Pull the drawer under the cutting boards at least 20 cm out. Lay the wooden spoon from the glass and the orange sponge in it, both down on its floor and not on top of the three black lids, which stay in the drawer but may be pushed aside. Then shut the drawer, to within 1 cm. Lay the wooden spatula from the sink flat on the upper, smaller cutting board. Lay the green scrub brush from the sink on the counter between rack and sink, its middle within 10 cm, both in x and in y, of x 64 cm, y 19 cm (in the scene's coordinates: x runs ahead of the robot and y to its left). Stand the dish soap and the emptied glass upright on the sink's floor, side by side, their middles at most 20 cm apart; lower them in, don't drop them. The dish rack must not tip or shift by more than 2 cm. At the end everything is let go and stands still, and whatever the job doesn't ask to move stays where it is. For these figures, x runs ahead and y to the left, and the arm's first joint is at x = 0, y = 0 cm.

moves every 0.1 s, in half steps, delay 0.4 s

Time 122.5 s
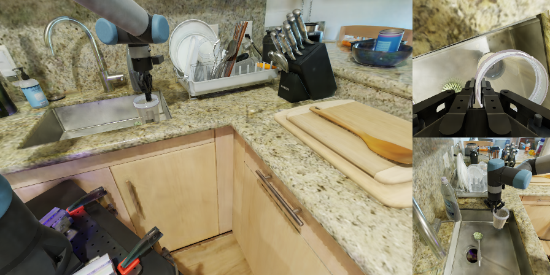C533 R435582455500600491500491400007

R501510498
R501506498
hold
hold
hold
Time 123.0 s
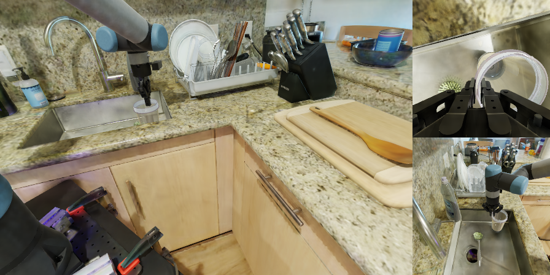C533 R434587456500600491505491401007

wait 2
R500506500
R500514500
R500524500
R500532500
R500534500
R500534500
R500530500
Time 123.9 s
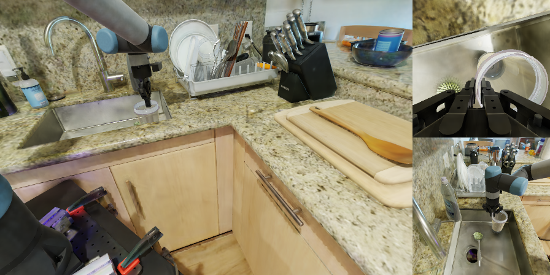C533 R434588455501600490505490401007

R500528500
R500520500500500500523
R500514500502500501523
R500508500500500500523
R502504501500500500523
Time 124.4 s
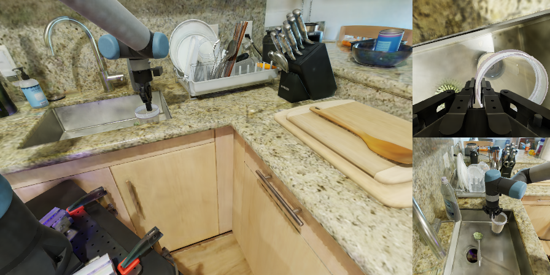C533 R434593455501600490505490401007

R500502500500500500519
R500502500
R502492501
R502484501
R500472500
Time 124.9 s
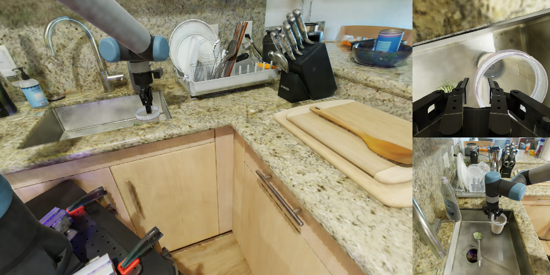C533 R434594455501600491505491401028

R501462503
R501452503
R501446504
R501444504
R501442504
R501442503
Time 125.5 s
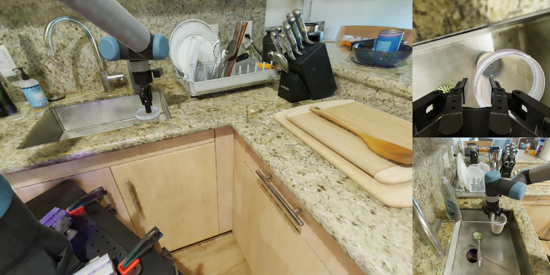C533 R434593455500600490505490401030

R501442503
R501446503
R501452503
R501462503
R501472503
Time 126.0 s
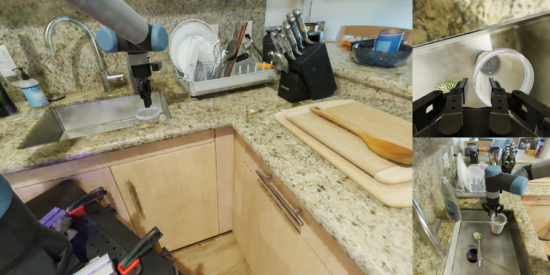C533 R434586455500599490505490401030

R501478504
R501484504
R501488503
R501492503
R501496503
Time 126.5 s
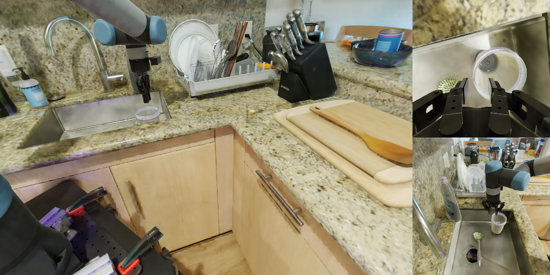C533 R434581455500599490505490401030

hold
hold
hold
hold
R499504497
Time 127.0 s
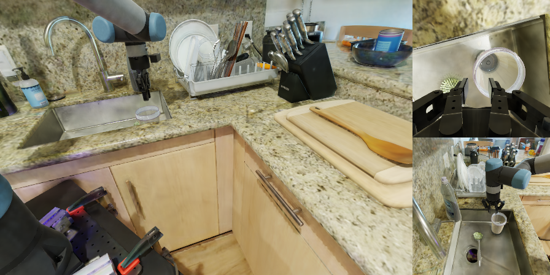C533 R434579455501600491505491401030

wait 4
R464506508506486502500
R399510521516460503500
R364512526520446504500
R380508523518452503500
R411504516514466502500
R447500509508480502500
R474498504504490501500
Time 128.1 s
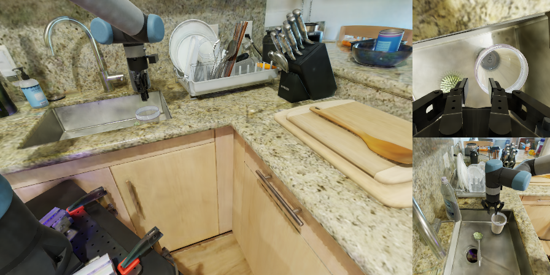C533 R430580456501600493511493401030

R487496502
R493496502
R496496501
R497496501
hold
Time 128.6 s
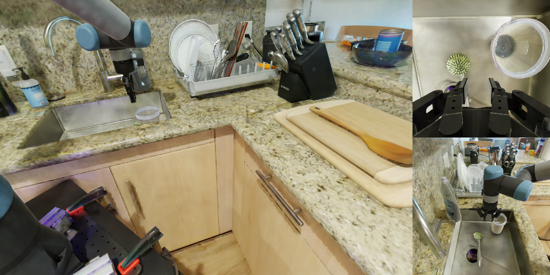C533 R417582459500600499527499404030

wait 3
R479542514
R427634540
R372726554
R380710548
R380708536
R416644520
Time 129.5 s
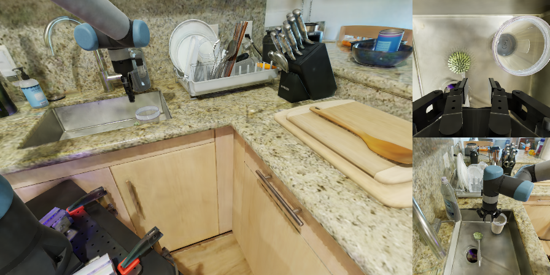C533 R416582459500600500528500404030

R446596510
R470556503
R485532502
R494518500
R498512499
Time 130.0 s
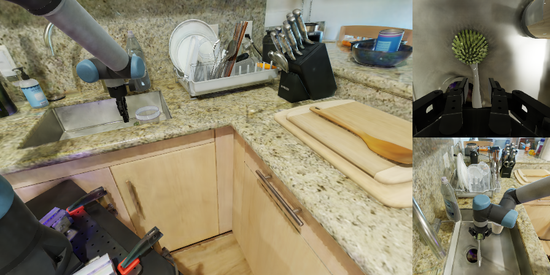C533 R400609466500600500528500404030

R500510500
R500506500
hold
hold
hold
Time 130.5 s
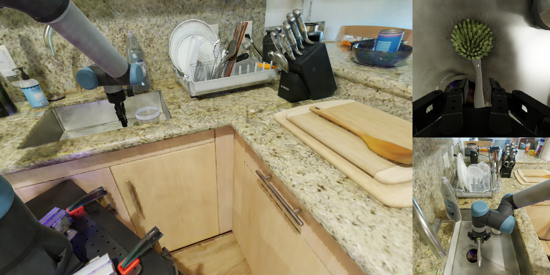C533 R397614466500600500528500404030

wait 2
R502506501500496500500
R502514501500492500500
R502524501500488500500
R504534501500486500500
R504540499500488500500
R504542499500490500500
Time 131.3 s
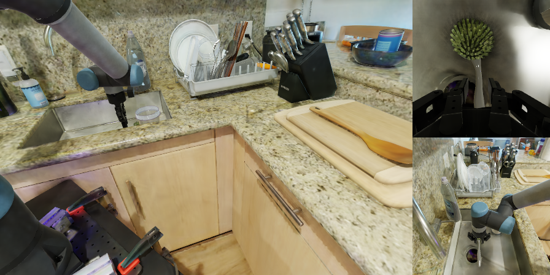C533 R397615466500600500528500404030

R503542499500494500500
R503542497
R503538497
R504536495
R504526495500498500470
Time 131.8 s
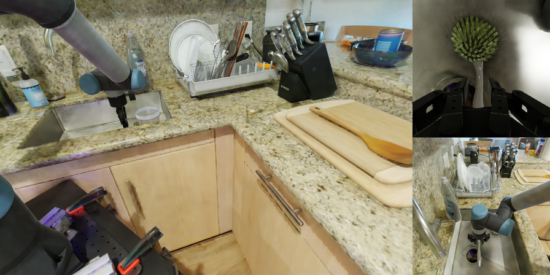C533 R397620467500600500534500406030

R504520495500500500470
R504512495500500500470
R503508497
R503506497498500499479
R504506495498500499492
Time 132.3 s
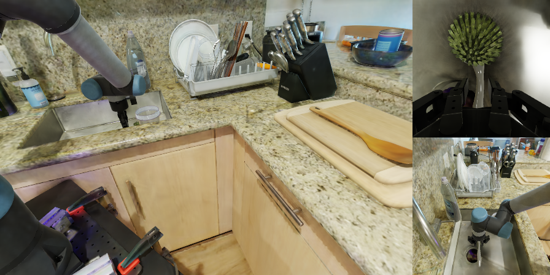C533 R397624467500600500535500406030

R504506495498500499493
R503504497498500499493
R503504497498500499493
R503504497
R503504497
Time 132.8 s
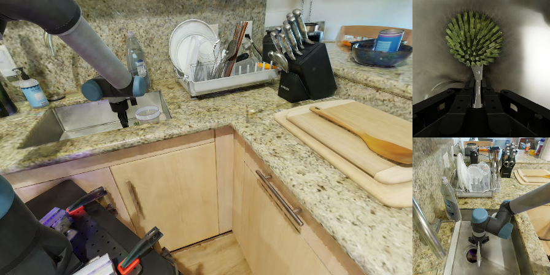C533 R397625467500600500535500406007

R503504497
R501504496
R501498496
R503490497
R503482497
R503472497
R503464499
R502458501
R502454501
R501452503
R503456503
R503460503
R503468505
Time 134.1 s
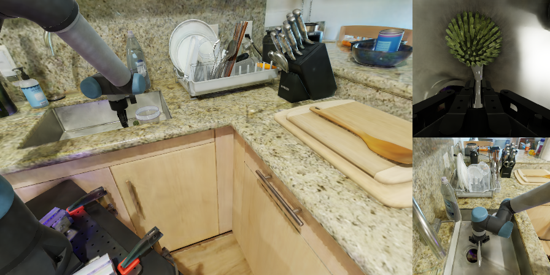C533 R397623466500600499535499406007

R503474505
R503480505
R503484505
R503486505
R503488505
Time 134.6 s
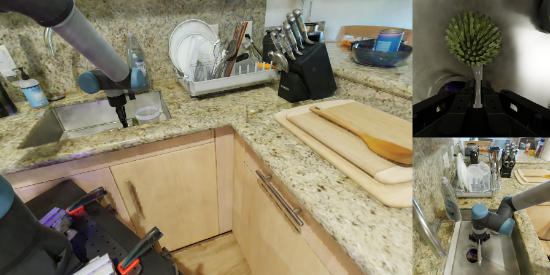C533 R397618465500600499535499406007

R501492504
R501494503
hold
hold
hold
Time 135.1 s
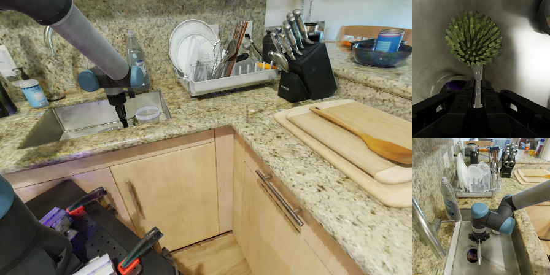C533 R397616466500600499535499406007

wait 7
R506494502500504500493
R525470508503518499493
R552434516504536495493
R580392525506558494493
R606356529509574490493
R619334527512586489493
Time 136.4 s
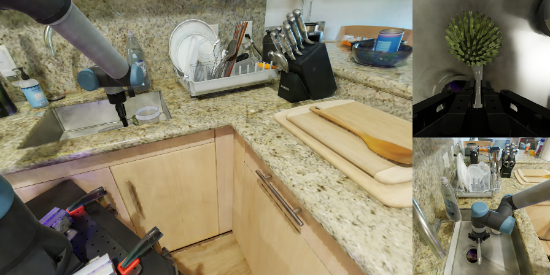C533 R397615466500600500535500406007

R624328520514588490493
R613340513514580490493
R590370507511564493493
R560410504508542494493
R535444503505526497493
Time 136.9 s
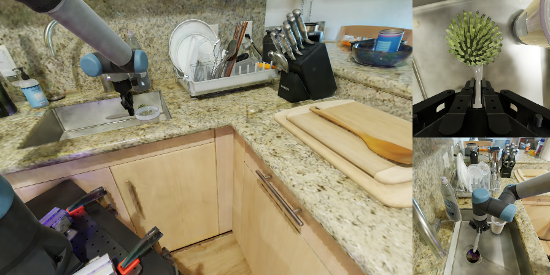C533 R409600469504600502506502400007

R518468502503514499493
R508480500503506499493
R504488501
R502490501
R502494501
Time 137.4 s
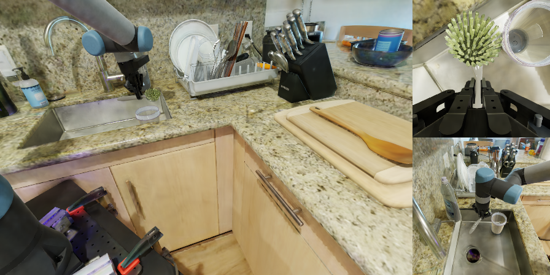C533 R421583470509599505476507403007

R502496501
hold
hold
hold
hold
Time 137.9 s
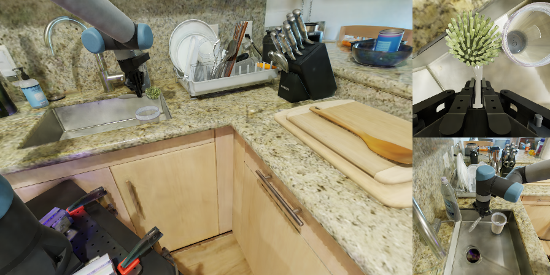C533 R422582471510599505475508404007

hold
R505502497500504500493
R526500489503518499493
R557498478505536497493
R592494466510556495493
R624492451513576493493
R650490436518592491493
R665488422519604491493
R668488412522608490493
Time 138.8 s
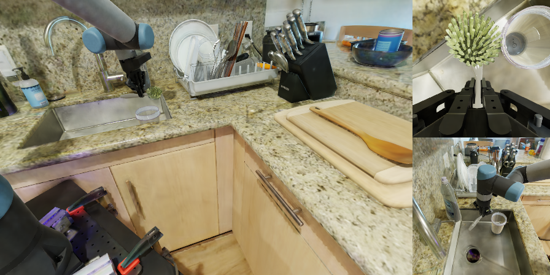C533 R425581470511599506468509406007

R661486408524608491493
R646488410524600491493
R622488419519584491493
R591492436514564494493
R557494457509542497493
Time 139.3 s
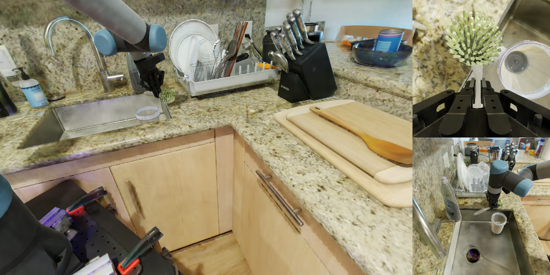C533 R447580460518598508430519431007

R533496475507524498493
R517498486504512499493
R508500494503506499493
R503500497
hold
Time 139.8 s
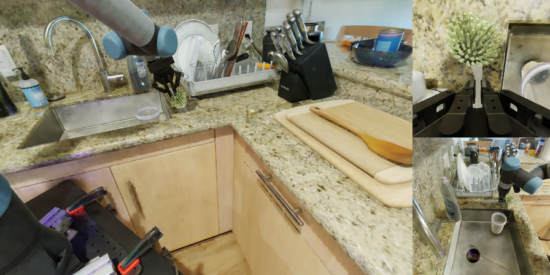C533 R464578449525596508410527467007

hold
hold
hold
R500508500
R499516502
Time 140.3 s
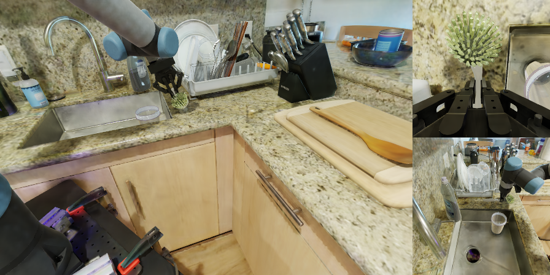C533 R466578448526596509408528471007

R499526502
R499536502
R498538499
R498540499
R498536499
R498534499
R498528499497500501515
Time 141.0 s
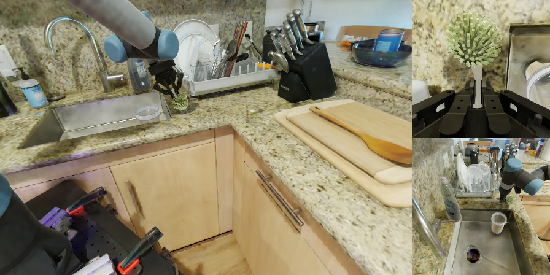C533 R466580448527596509408528471007

R498522499497500501515
R498516499497500501515
R498512499497500501515
R498510499499500502512
R498508499
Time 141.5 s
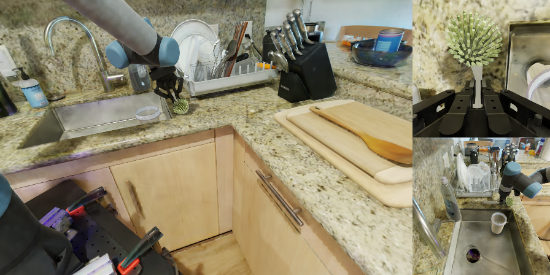C533 R466584448527596509408528471007

R496498501
R494488500
R492476498
R490466497
R490456499
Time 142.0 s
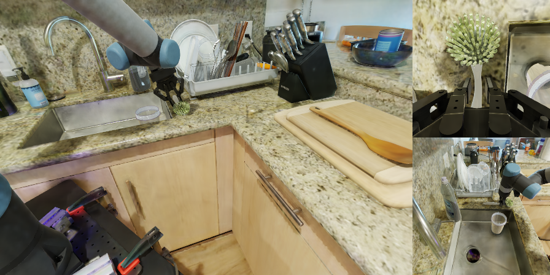C533 R466585448526596508408527471022

R489452501
R489448501501498498533
R489448501501498498533
R491446501501498498533
R495446503503500499533
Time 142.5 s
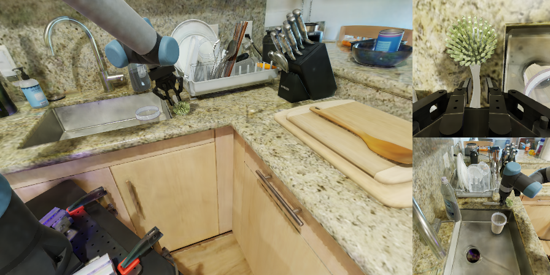C533 R465583447525596508408527471022

R497448503503500499524
R499452504503500499509
R499462504
R499472504
R499478504
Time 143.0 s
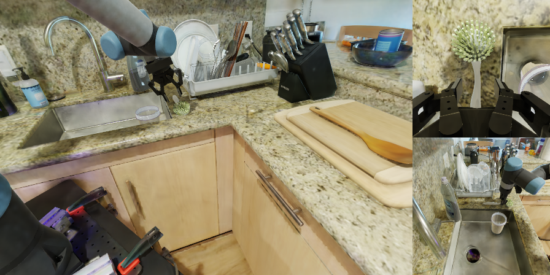C533 R464577447526596507408527471051

R499482504
R497484503
R497486503
R497488501
R499490502
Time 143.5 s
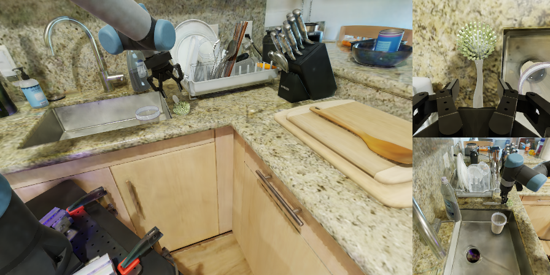C533 R464574447526596507408527471055

R500494500
hold
hold
hold
hold
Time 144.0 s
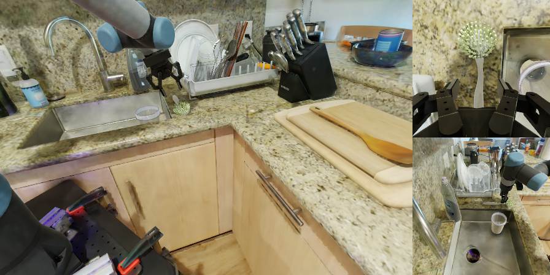C533 R463572447526596508408527471055

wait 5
R497502501500494500500
R490494505501482498500
R476484511501464496500
R461472517502444492500
R447458521503426490500
R438450524504412487500
R431444525505406483500
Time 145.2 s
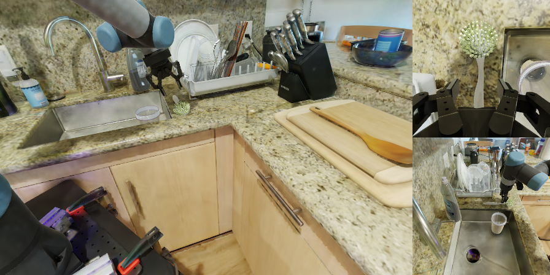C533 R463572448526596509409528469055

R432444523506408481500
R438450518506418481500
R452460514505438485500
R466472508503458490500
R480482504502476494500
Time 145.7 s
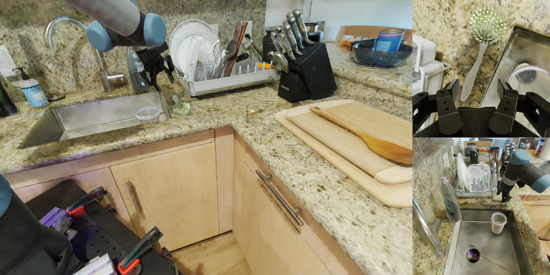C533 R456566451526594520429533438055

R487490502501488496500
R491494501503494499500
R494496500
R496496501
R496496501
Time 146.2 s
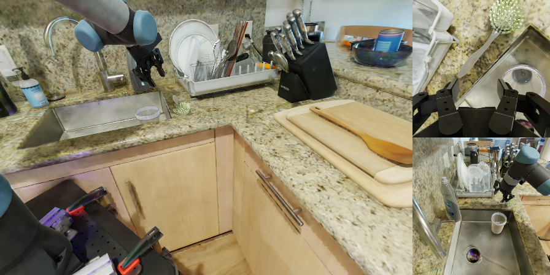C533 R450561452525592530453538420055

hold
hold
hold
hold
hold
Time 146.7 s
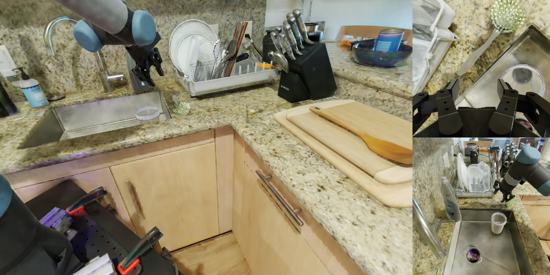C533 R449561453525592531455539420055

R501500503498498499500
R500496508499494497500
R497492518499486496500
R490484531500476492500
R486478544501464490500
R480470557502454486500
R476464570504444480500
R471456579505434477500
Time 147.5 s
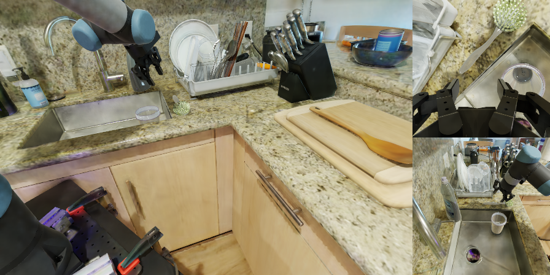C533 R449560453525592532457540419055

R464450587506426473500
R458444594506420468500
R452440598507416464500
R449436603508412461500
R444432604510410455500
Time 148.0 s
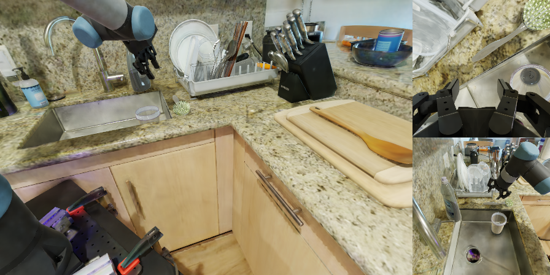C533 R445555462523589539482543412055

R440428605511408453500
R436426604512408449500
R433424600512410447500
R430424597513412445500
R429426593514414443500
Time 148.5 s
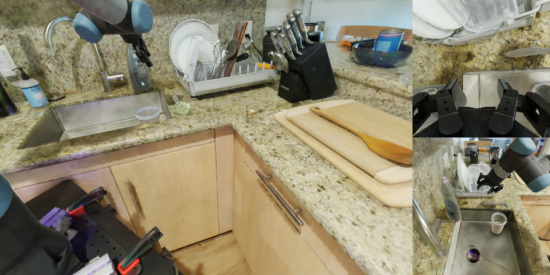C533 R438545476519583552529546416055

R429428587515418444500
R429430580515422444500
R433434573515428446500
R435438566516436448500
R442444559515442452500
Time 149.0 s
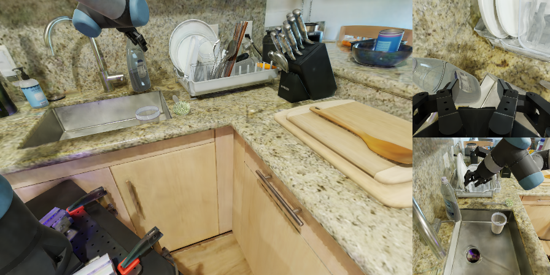C533 R428533491513575565575536444055

R446452550513450458500
R455460543511458464500
R465468533509466471500
R473478525507476479500
R484488516504484487500
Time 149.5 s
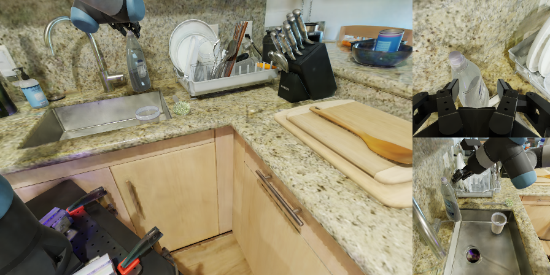C533 R418523501507566575596515478055

R490496512502492492500
R496500507501496496500
R498502506
R501504504
R501504504
